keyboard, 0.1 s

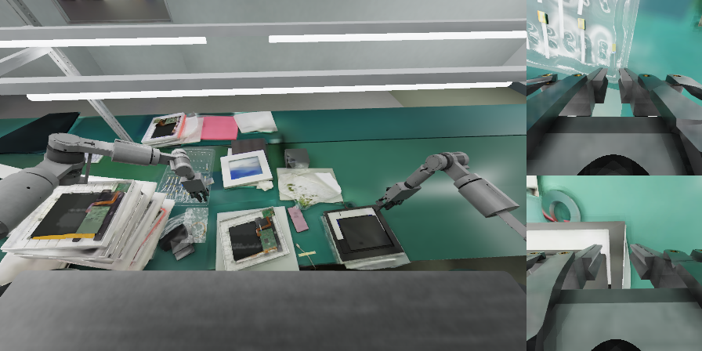R 610 801 408, -1 100 -1, 99 1 13, 40. L -344 841 486, 0 100 -1, 98 0 19, 15. Base. Camera 889, 0 79 61, 100 1 0

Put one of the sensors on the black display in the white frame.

R> z2 L> z2
